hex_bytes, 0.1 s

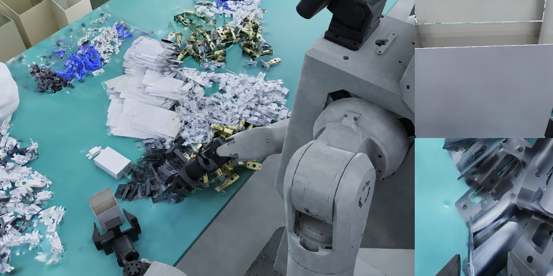R -105 1059 669, -63 77 -7, 32 34 88, 34. L -299 1070 560, -49 12 87, 87 1 49, 89. Camera 1113, 0 77 63, 100 0 0

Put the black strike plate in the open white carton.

7F97FE80A7F8800805AB6800800800800800800136
